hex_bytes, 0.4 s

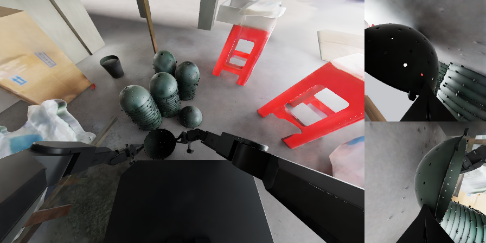R -40 687 237, -85 52 -9, -51 -85 -14, 0. L -265 677 199, 76 38 53, -64 54 55, 0. Base. Camera 771, 0 87 50, 100 0 0

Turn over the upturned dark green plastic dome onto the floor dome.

7E68CE8A582E7E9838FFF8087AB84A7A780C81BFFF800800800
